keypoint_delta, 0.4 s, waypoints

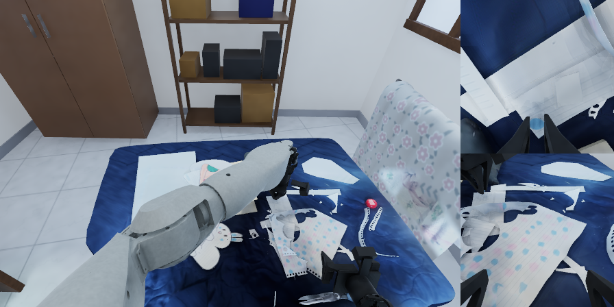R 307 638 281, -1 39 92, 100 3 -1, 89. L 170 687 526, -1 100 0, -42 0 -91, 13. Base. Camera 715, 0 67 74, 100 0 0

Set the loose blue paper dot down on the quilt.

L499464502502500506498499497
